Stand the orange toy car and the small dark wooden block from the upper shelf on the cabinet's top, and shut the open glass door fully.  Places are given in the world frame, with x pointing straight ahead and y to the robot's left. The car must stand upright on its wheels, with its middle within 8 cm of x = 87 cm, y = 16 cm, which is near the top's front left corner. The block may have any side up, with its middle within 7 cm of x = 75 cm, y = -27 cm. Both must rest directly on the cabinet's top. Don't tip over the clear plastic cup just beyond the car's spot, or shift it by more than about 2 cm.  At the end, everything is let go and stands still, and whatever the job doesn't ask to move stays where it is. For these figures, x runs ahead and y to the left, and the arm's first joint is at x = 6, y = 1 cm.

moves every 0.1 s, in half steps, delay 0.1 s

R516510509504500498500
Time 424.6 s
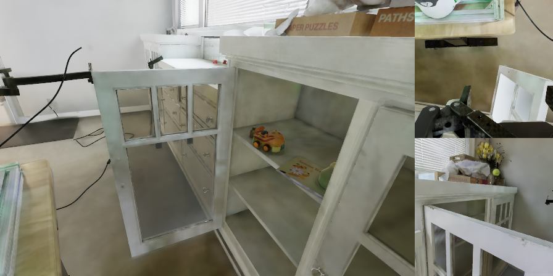C526 R429477373476597489445496584088e379412281

R531520519505500497500
R564542538510502493500
R589560550513502491500
R616578558516502487500
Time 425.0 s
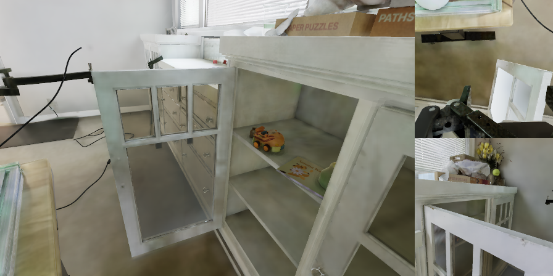C526 R434480377479598494447494584088e381411283

R629590562518500483500
R637596560519500481500
R640598556519498481500
R638600548518498479500
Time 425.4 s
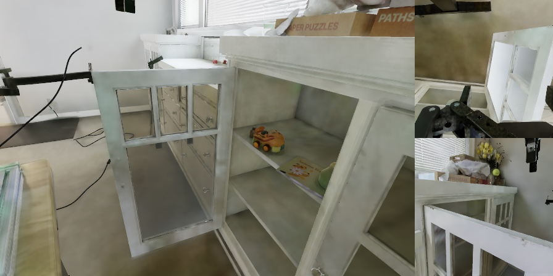C526 R455494389489599506448489585088e389408291

R638602543517498477500
R638606536518496474500
R638608532517496473500
R635612522516494471500
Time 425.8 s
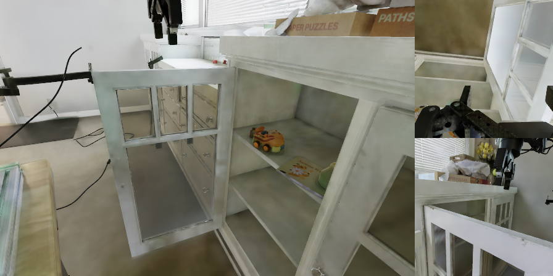C526 R474507395500599515447487584088e398407299

R634614516517494468500
R628614505516492466500
R623614499515492465500
R610610488515490465500
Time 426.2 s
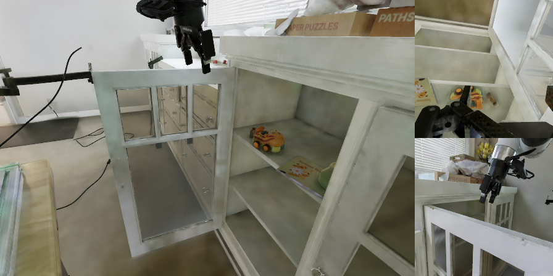C526 R497526398519595526444488582088e414409309

R598606483514490463500
R583598473514490463500
R571592468513490461500
R552580465510490465500
